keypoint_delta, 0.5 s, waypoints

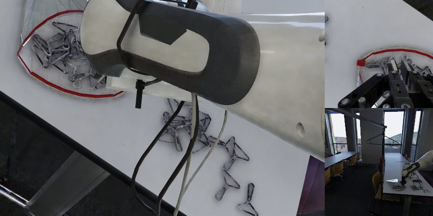R 229 623 437, 1 100 8, -99 1 -11, 12. Camera 696, 41 76 50, 88 -47 0

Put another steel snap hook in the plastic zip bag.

R486535575486501499510500501
